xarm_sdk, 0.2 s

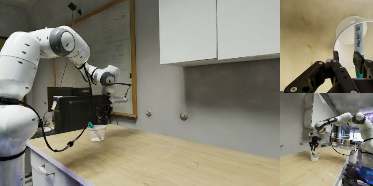R 568 290 110, -12 25 -96, -97 -22 7, 33. Camera -121 -703 327, 72 69 -4, 69 -72 -2
arm.set_servo_cartesian([568.5, 290.3, 110.5, 175.9, 15.5, -78.3])
arm.set_gripper_position(315)

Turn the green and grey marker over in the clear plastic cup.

arm.set_servo_cartesian([545.0, 284.2, 112.1, 177.7, 21.3, -78.4])
arm.set_gripper_position(308)
